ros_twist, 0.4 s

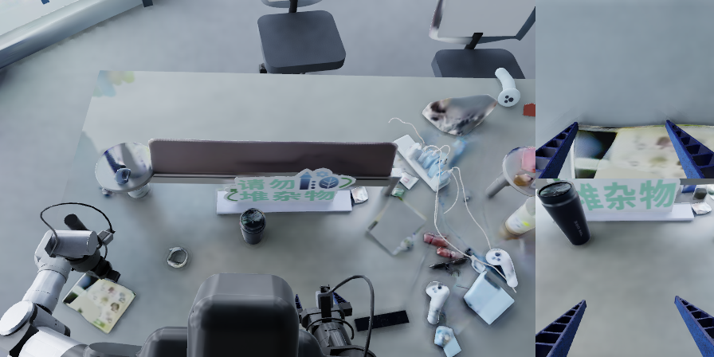R 251 -213 132, 82 14 -55, 15 -99 -2, 103. L 333 471 13, 0 0 -100, -33 -94 0, 102. Camera -23 -46 1301, 49 -2 -87, 0 -100 2

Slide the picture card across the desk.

right_twist: {linear: {x: 0.000, y: 0.000, z: 0.000}, angular: {x: 0.00, y: 0.00, z: 0.00}}
right_gripper: {position: 0.103}
left_twist: {linear: {x: -0.014, y: 0.014, z: 0.000}, angular: {x: 0.00, y: 0.00, z: 0.13}}
left_gripper: {position: 0.103}
